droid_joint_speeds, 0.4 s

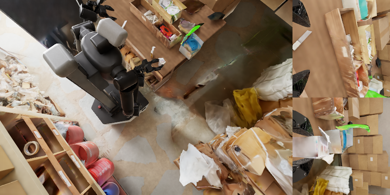R joints 20 -26 36 -125 -17 7 -58, 396 -165 926, 93 -24 -26, -25 -97 0, 48. L joints 12 15 45 -131 -18 54 -81, 374 445 990, 74 -32 -59, -38 -92 1, 92. Camera -106 -552 2208, 15 18 -97, 76 -65 0

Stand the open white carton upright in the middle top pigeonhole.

[0.08, -0.11, 0.00, 0.04, 0.12, -0.12, 0.07, 0.50, 0.00, 0.00, 0.00, 0.00, 0.00, 0.00, 0.00, 0.00]
